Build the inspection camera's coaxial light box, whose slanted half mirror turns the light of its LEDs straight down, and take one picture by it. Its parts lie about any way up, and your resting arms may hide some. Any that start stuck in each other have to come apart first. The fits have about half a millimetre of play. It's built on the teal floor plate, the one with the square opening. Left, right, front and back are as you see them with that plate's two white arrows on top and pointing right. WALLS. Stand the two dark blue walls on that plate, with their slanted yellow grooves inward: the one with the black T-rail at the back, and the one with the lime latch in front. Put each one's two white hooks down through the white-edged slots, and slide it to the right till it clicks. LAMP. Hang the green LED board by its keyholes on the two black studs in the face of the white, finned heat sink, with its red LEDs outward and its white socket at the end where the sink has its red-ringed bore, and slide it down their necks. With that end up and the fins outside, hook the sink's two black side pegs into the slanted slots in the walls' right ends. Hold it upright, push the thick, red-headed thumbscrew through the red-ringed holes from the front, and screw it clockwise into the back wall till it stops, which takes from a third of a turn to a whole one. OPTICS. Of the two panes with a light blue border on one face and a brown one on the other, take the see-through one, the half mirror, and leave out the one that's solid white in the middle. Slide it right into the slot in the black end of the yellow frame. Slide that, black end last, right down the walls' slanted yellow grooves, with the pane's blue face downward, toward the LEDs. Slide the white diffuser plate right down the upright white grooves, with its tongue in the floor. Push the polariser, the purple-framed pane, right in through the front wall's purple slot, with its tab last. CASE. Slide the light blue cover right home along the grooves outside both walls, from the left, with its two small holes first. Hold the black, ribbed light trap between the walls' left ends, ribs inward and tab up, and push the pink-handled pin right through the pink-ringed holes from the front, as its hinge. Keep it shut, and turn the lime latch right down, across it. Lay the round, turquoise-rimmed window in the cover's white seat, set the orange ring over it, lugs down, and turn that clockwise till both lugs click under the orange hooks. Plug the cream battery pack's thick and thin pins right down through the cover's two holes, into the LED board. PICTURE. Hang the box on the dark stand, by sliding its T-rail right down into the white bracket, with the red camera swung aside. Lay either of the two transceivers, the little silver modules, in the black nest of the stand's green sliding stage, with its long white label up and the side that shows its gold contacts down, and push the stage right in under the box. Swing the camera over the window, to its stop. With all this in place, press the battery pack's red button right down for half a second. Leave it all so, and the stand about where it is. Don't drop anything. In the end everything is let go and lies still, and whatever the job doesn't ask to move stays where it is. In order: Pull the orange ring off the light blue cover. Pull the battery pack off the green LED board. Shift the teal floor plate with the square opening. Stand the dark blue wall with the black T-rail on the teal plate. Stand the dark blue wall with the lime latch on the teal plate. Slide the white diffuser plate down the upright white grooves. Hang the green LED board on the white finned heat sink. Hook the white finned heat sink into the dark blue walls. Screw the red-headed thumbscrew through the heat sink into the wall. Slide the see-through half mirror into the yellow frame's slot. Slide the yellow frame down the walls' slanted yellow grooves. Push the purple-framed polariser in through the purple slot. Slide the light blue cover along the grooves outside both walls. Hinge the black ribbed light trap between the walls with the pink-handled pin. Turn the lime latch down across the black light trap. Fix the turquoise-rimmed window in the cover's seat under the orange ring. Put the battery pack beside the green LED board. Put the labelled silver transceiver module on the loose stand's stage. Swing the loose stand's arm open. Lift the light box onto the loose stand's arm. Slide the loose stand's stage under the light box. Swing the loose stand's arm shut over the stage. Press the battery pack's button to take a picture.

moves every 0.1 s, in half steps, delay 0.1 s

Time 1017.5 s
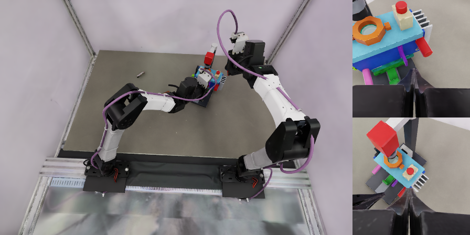C561 R560654403477551583596500527000 L544689398572525565567501426000

L503544520496496500500
L505544522496496500500
L503542518496496502500
L499542514494496502500
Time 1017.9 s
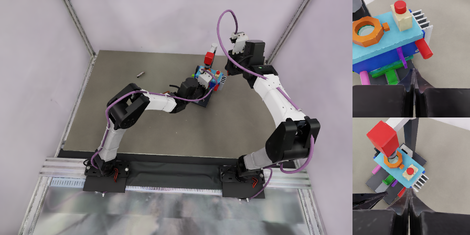C561 R560654403477551583596500527000 L546690399572524565567501426000

L495540512494496502500
L495538512494496502500
L495540512494496502500
L495538512494496502500
L492538510494496502500
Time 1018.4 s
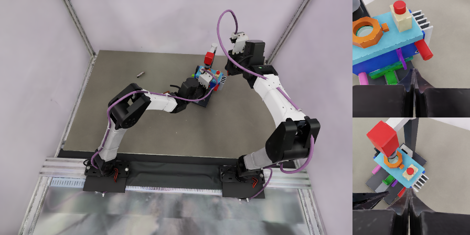C561 R560654403477551583596500527000 L546691399572525565567501426000

L492528508
L492510508
L496498504
L498494502
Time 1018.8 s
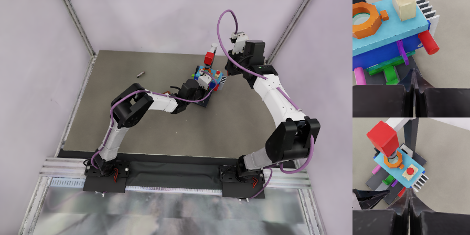C561 R560654403477551583596500527000 L545695400570527566568500427000

L500496500
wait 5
L500498502
L500496506
L503496512
L503494516
L503496514
